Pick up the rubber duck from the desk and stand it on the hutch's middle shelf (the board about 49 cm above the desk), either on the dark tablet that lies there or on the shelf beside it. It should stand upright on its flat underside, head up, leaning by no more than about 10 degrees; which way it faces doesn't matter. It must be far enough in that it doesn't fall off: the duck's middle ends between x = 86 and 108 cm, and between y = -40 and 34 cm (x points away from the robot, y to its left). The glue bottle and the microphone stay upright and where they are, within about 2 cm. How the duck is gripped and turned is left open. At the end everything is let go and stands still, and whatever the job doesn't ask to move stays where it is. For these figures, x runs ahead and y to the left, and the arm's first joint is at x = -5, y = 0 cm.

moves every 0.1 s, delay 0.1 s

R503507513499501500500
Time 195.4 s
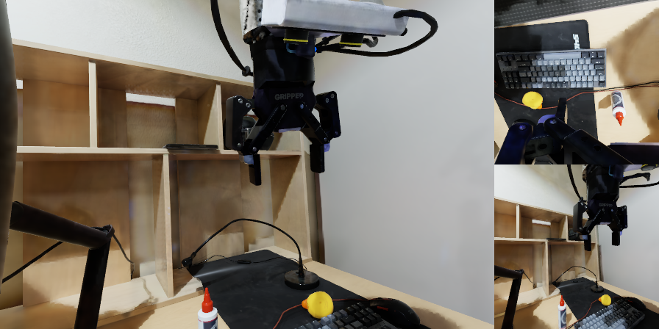C496 R516502328503597524407512465088e611424244

R507513526497501500500
R506514528497500500500
R505513527497500500500
R505512525497501500500
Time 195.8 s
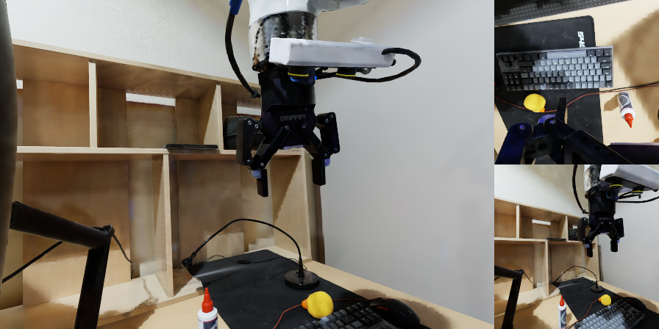C496 R519507338503598520407510465088e607421250

R508516532496502500500
R504512525497501500500
R503510522497500500500
R505510524496501500500
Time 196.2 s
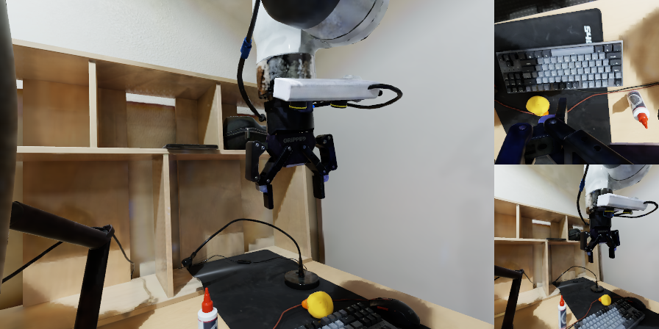C496 R522513349504599514406508467088e601419259

R509516533495502500500
R504513526496501500500
R503510521497501499500
R505510523496501499500
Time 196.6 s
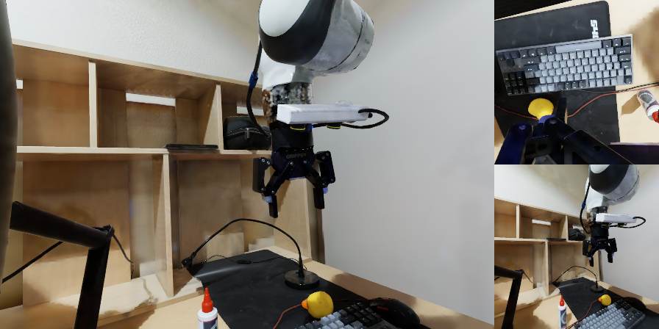C496 R524518360504600508405507469088e596418270

R509516533494502499500
R505513526496501500500
R503510522497501500500
R505511522496501500500
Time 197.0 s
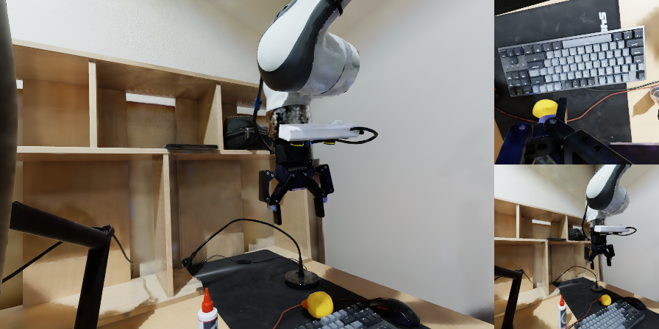C496 R527523369505600503405505470088e592418280

R509517532494502499500
R505514526495501499500
R502510521496501499500
R504510522495502499500
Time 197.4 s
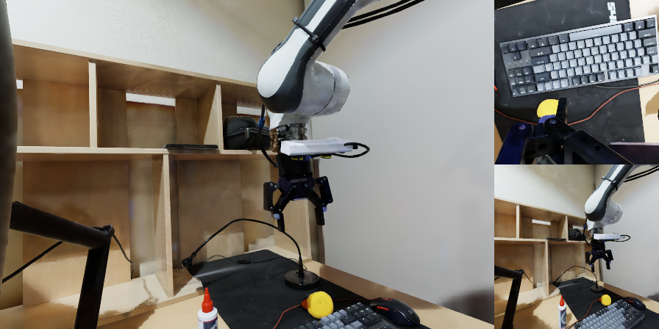C496 R530530380506600494404504473088e588421293

R509517532494502500500
R505515526495501500500
R503511521496501500500
R504510521495502499500
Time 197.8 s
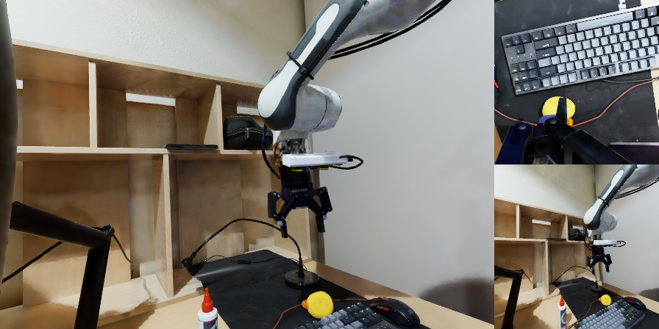C496 R532535389506599488403503475088e585424304

R508518531494502499500
R505515525495501500500
R503511521496501500500
R504510521495501499500
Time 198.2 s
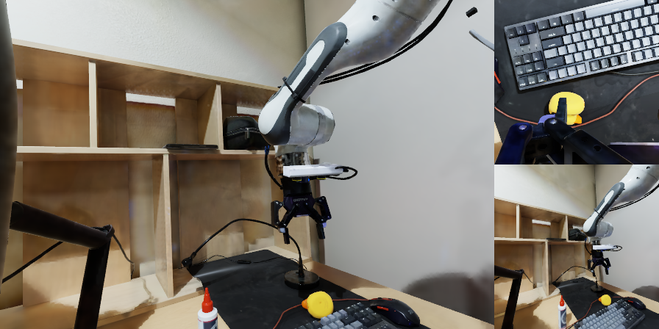C496 R535542400506598480403502477088e582432317

R508519530494502499500
R505518524496501500500
R503514520496501500500
R504512520496501499500
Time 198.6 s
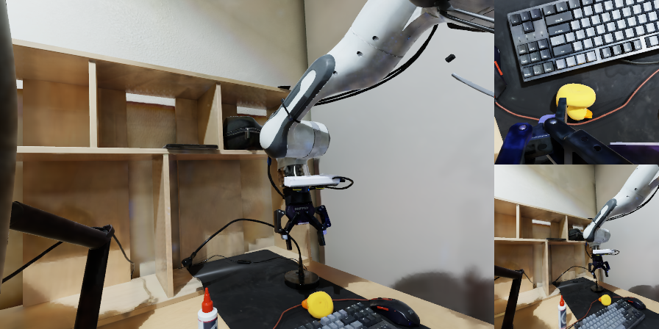C496 R538548408507597475402501479088e580440326

R507521529495502499500
R505519523496501500500
R503516518496501500500
R502514516497501499500
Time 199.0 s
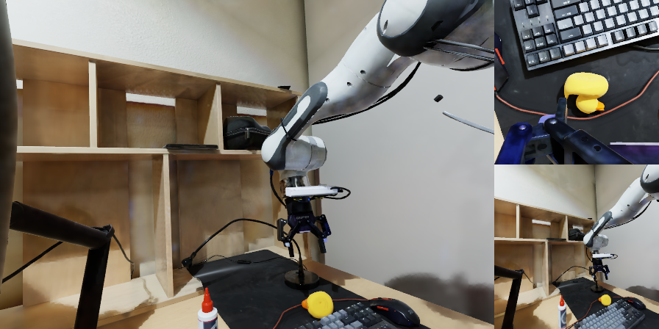C496 R540556417507595469402501481088e579450335

R505521519497501499500
R505521517497501499500
R502507509
R500504505
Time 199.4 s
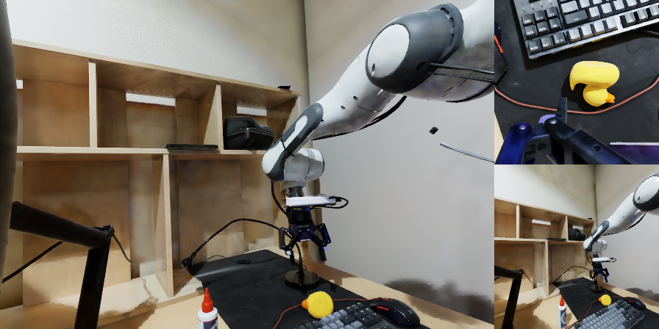C496 R542564424507593465401501483088e578459342

R501508502499500500500
R502513503
R502511504
R500506503
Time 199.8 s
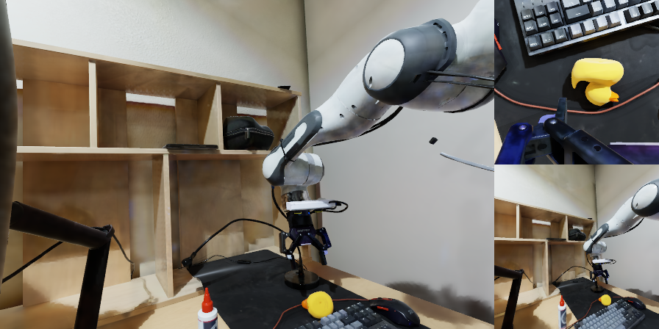C496 R543568424507593464401501483088e577462343

R500505502499500500500
R500507502
R501508503
R501505502
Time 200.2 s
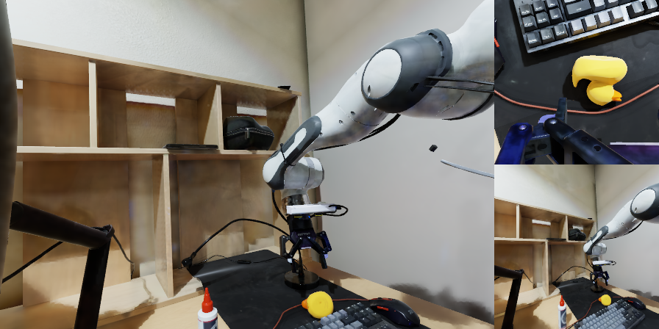C496 R543571425507593463401501483088e577465344

R500501502
hold
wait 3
R502513497500501499500
R504526494500503498500
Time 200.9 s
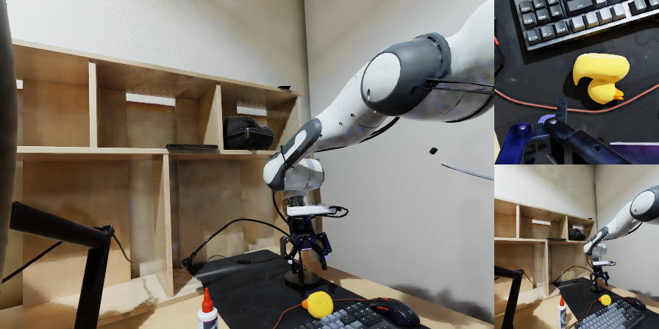C496 R543572425507593463401501484088e577466345

R505534491
R503527492
R502517493
R502508496
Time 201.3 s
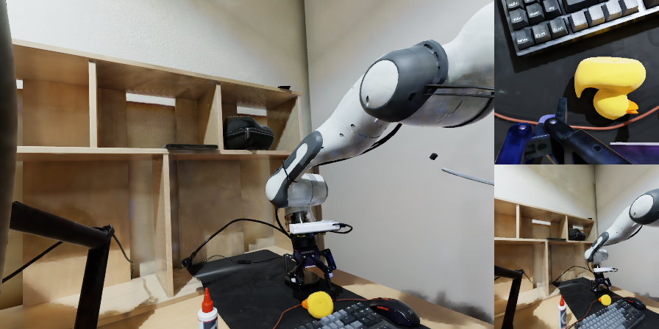C496 R545583421508592463401502486088e577467346

R502509496
R502509497
R502510496
R501508497
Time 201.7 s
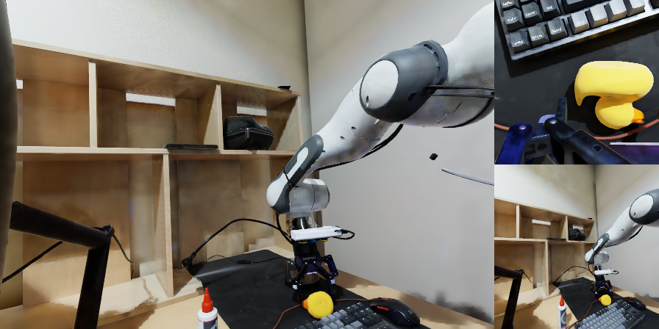C496 R545587420508592463401503486088e577468346

R501506498
R501506498
R501507497
R501507497
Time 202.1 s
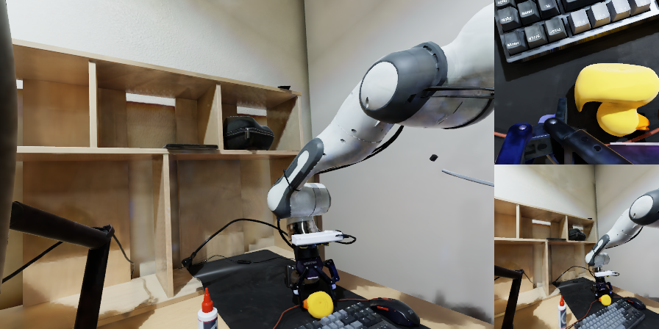C496 R545590419508592463401503486088e577468346

R501504498
R501502500500500500460
R500500500500500500460
R500500500500500500460
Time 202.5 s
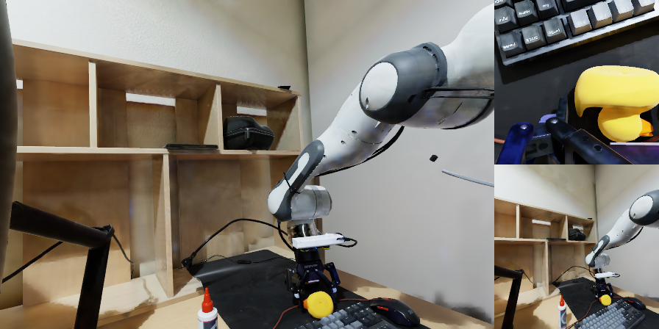C496 R545591418508593463401503486076e577468346

R500500500500500500460
R500500500500500500460
R501500500500500500460
R501500500500500500460
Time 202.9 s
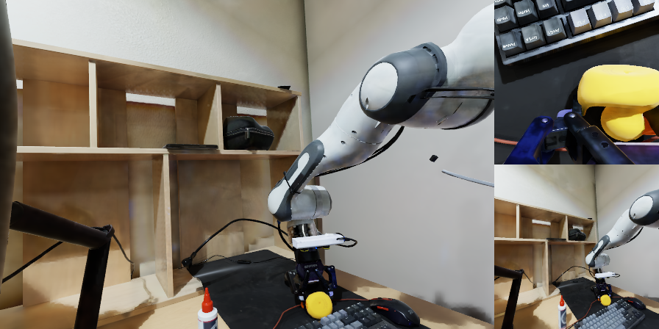C496 R545591418508593463401502486063e577468346

R501500500500500500460
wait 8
R499485501
R498469502
R495450502504500501490
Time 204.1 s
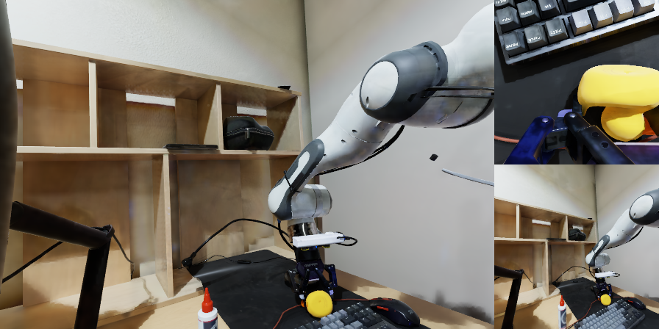C496 R545586419508593463401503486063e578464344

R493444500508500502490
R491445496513500503490
R490446495515500503490
R488446494516500503490
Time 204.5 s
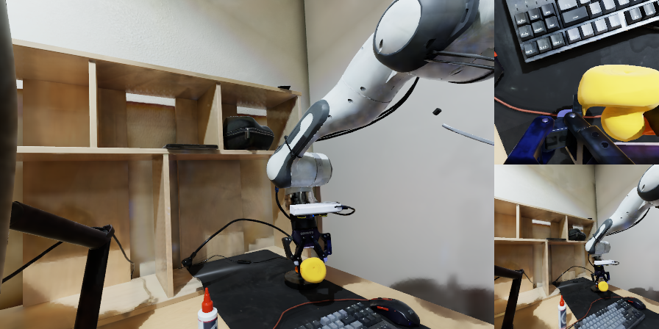C496 R542562420504598479401501485063e580447332

R487447494517500503490
R486448495518500504490
R485450494519500504490
R484452495519499504490
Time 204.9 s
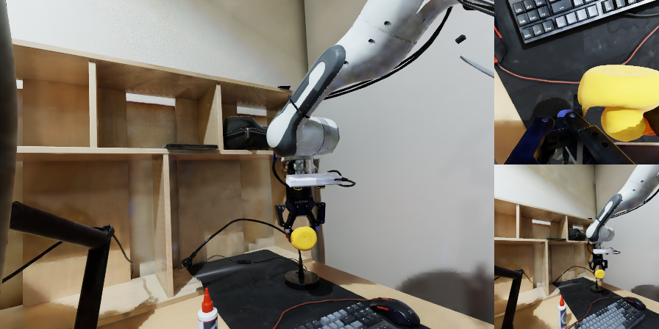C496 R536539418499600505401500485063e584430314

R483453495519499504490
R483455495519500504490
R483455496519500504490
R481457496519500504490
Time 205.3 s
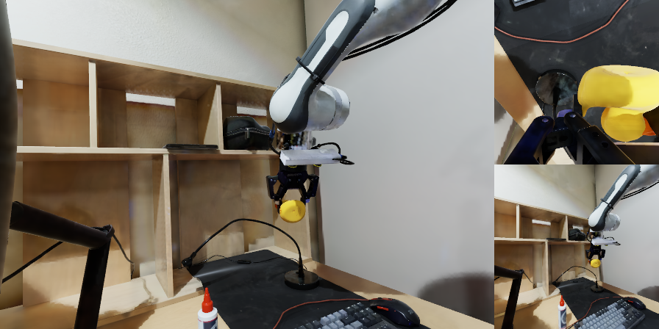C496 R528519417493594533401499483063e588422298

R481458497519500504490
R480458497519500504490
R479458497519500504490
R477458499519500504490
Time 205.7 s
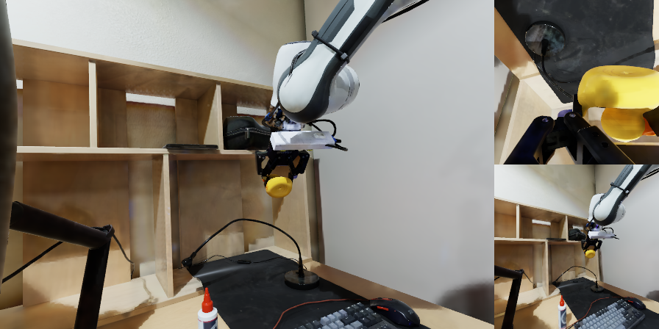C496 R518499415487579560402498481063e591419286

R477459500519500504490
R475459501520501504490
R474458502520501504490
R470457504520501504490
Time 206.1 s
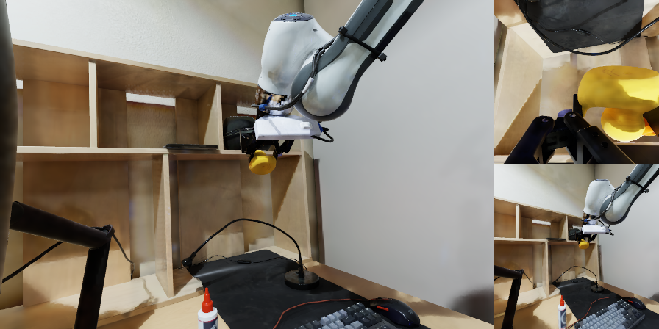C496 R509484415483561577402498480063e592418282

R469457506519500504490
R465457508520500504490
R462458509520500504490
R458460513519501505490
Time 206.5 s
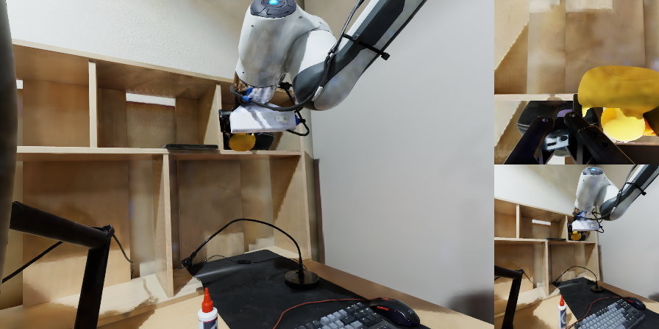C496 R495467417480537591402500479063e589419284

R456462514518501505490
R460471516514500503490
R467479516511500503490
R471482516509500503490
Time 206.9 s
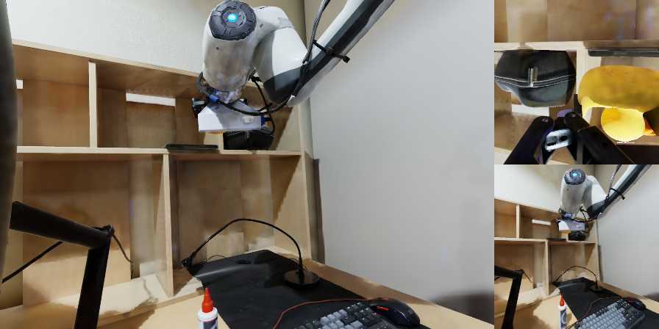C496 R480455422479516596402500479063e584421292

R479486510507500502490
R478490512505500501490
R479491516504501501490
R474490518504501502490
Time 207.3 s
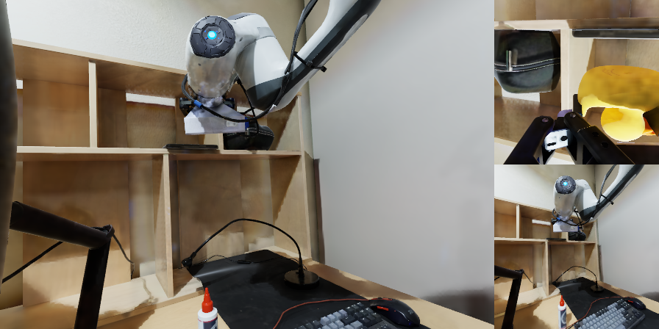C496 R471450427479507597402500479063e579424299

R478494515503500501490
R485494512
R490496511
R490499510
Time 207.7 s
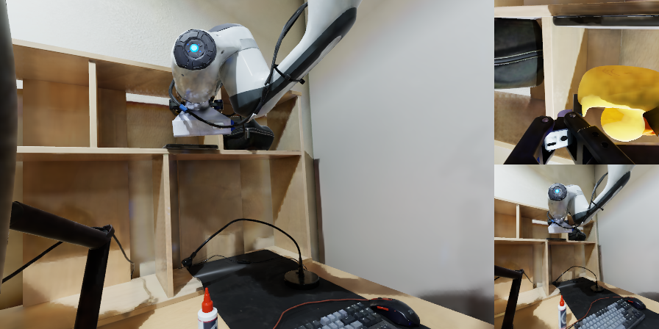C496 R464449433479505598402500479063e574428307

R492499508
R494497507
R494498506
R493499507
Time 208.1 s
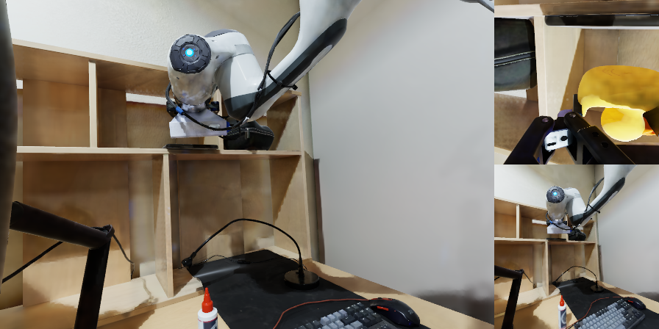C496 R461449435478505598402500478063e573430309

R494499507
R495499505
R498499503
R499499501
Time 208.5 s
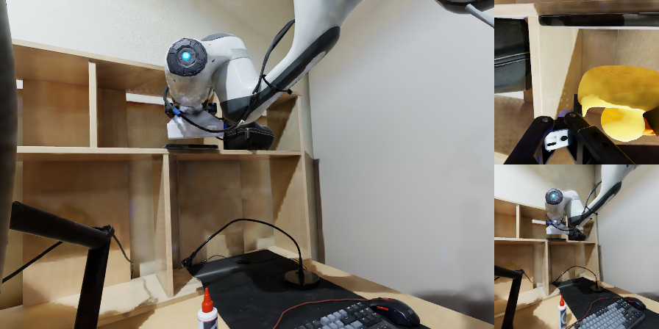C496 R460449437479505598402500479063e571432311

hold
hold
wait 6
R495500513
R491500527
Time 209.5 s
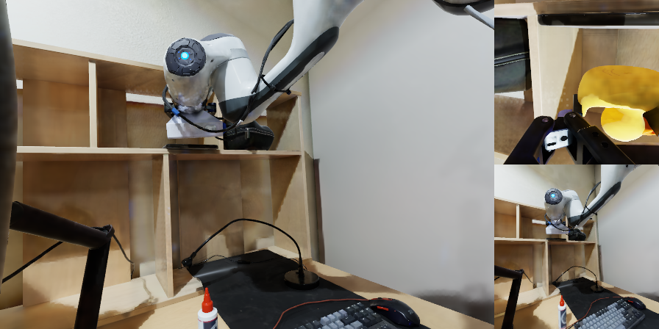C496 R459449440479505598402500479063e569436315

R487502537
R486503536
R488500525
R489502523
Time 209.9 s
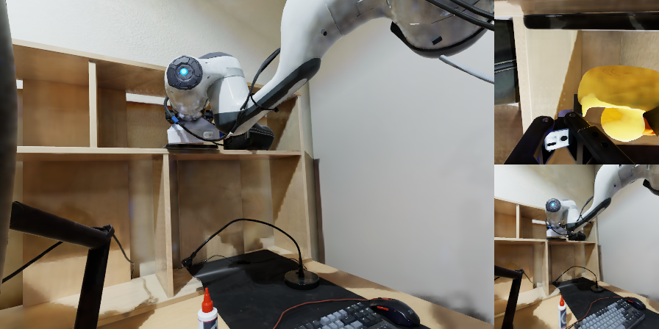C496 R454450453479505598402500479063e564445323

R491504523
R493504521
R494505516
R495505510
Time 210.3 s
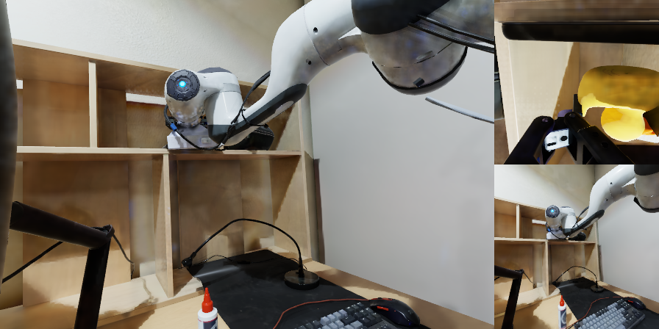C496 R452453460479505598402500479063e559453328

R496506510
R497504508
R499503504
R499504501
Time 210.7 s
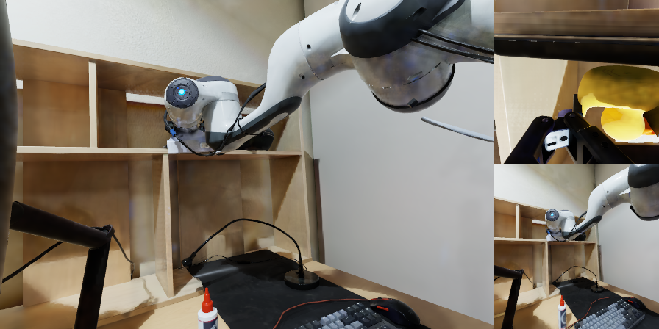C496 R451455462479505598402500479063e557458330

R500507502
R500506502
R500505501
R500503500
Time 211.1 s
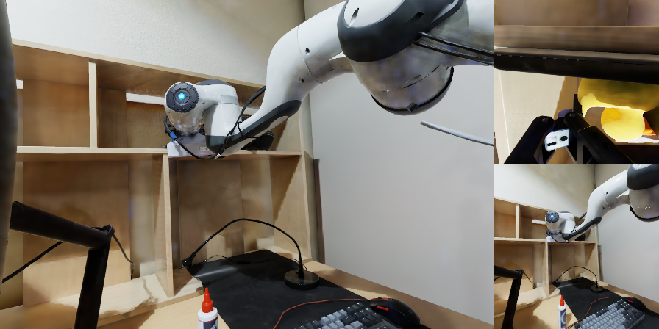C496 R450458463479505598402500479063e557459331

R500503500
hold
hold
hold
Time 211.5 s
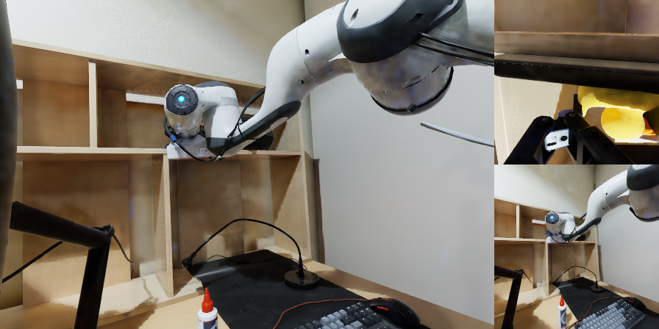C496 R450459463479505598402500479063e557459331

hold
R501500500501500501526
R501500500501501500526
R501500500500501500526
R500499499500500500519
